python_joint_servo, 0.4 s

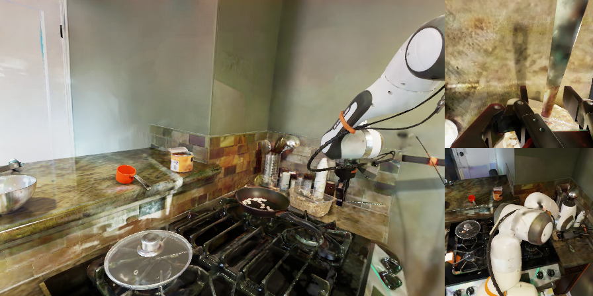R joints -15 15 -37 -124 6 145 -56, 354 -477 79, -1 -17 -98, -2 98 -17, 45. Camera 215 494 425, 61 -77 -19, -77 -63 8
arm.servo_j([-0.262, 0.268, -0.647, -2.169, 0.098, 2.533, -0.985])
arm.gripper.move(0.045)

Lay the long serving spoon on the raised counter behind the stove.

arm.servo_j([-0.260, 0.255, -0.647, -2.181, 0.095, 2.535, -0.985])
